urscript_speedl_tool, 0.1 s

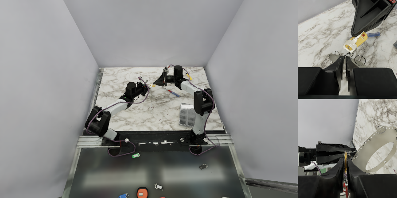R 52 742 574, -97 19 15, 21 97 11, 3. L -4 766 545, 68 20 70, 72 -6 -69, 4. Camera 952, 0 87 50, 100 0 0

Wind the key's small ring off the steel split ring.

speedl(in_tool([0.000, 0.000, 0.000, 0.00, 0.00, 0.00]), a=5) # right
rq_move(255) # right
speedl(in_tool([0.009, -0.005, -0.006, -0.05, -0.15, 0.33]), a=5) # left
rq_move(255) # left
